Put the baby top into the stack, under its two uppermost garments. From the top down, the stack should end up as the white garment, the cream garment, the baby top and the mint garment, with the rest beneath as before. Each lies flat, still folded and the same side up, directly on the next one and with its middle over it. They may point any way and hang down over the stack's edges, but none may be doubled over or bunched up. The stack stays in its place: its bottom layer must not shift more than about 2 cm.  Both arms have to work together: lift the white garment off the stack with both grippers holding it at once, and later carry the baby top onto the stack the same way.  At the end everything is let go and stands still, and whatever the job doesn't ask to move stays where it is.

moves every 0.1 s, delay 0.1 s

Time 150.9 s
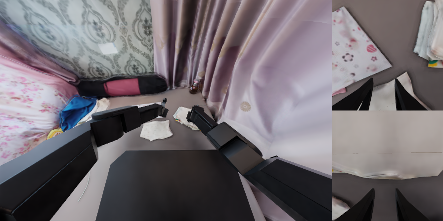C558 R549671328500600498592499461031e578597265 L493669349517593531592497461033e442576292

B514486482
B514486482
B514486482
B514485482
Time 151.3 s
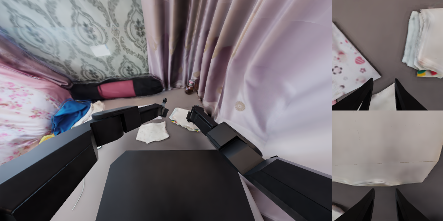C558 R548674328500600498592499462031e578600266 L492673349516593531592497462033e441579291

B514485482
B514485482
B514486482
B514486482
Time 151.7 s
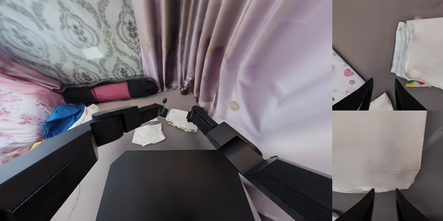C558 R549673328500600498592499460031e578599265 L493671349517593531592497461033e442578292

B514486482
B514486482
B514486482
B511489487
